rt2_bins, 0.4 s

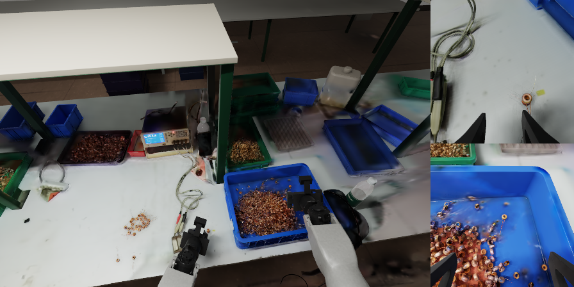R 597 -299 155, 78 -8 -62, 1 -99 14, 89. L 465 127 68, 73 -15 -67, -28 -96 -9, 33. Base. Camera 158 61 975, 66 0 -75, 0 -100 0

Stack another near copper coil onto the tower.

0 128 128 128 128 128 128 3 110 159 135 127 127 144 159 128 128 128
